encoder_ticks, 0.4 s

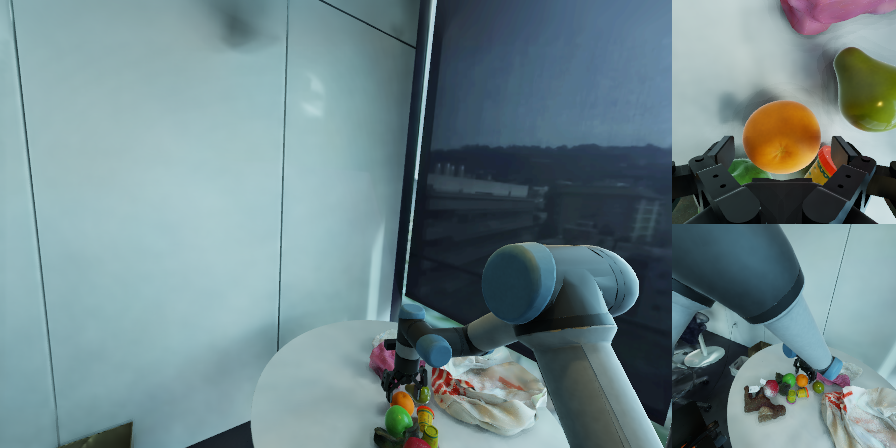R joints -187 -52 97 -135 -90 -2, 649 55 58, -1 0 -100, -9 -100 0, 85. Camera -4 537 707, 94 -31 -14, -31 -95 7
-78,1456,3150,516,1022,2031,85

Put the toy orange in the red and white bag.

-78,1487,3156,479,1022,2031,85
